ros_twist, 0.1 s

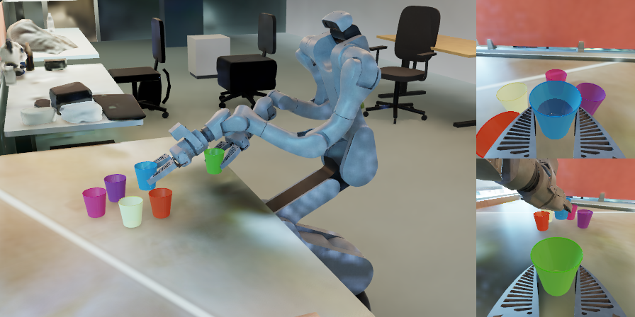R 302 -65 85, 77 42 -48, 48 -88 0, 73. L 582 63 111, 87 10 -48, 12 -99 0, 75. Base. Camera 827 1818 813, -29 -89 -34, -95 31 0

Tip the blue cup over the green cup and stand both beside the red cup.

right_twist: {linear: {x: 0.056, y: 0.044, z: -0.006}, angular: {x: -0.01, y: 0.11, z: 0.11}}
right_gripper: {position: 0.062}
left_twist: {linear: {x: -0.007, y: -0.016, z: 0.019}, angular: {x: -0.02, y: 0.02, z: -0.32}}
left_gripper: {position: 0.065}
cmd_vel: {linear: {x: 0.000, y: 0.000}, angular: {z: 0.00}}
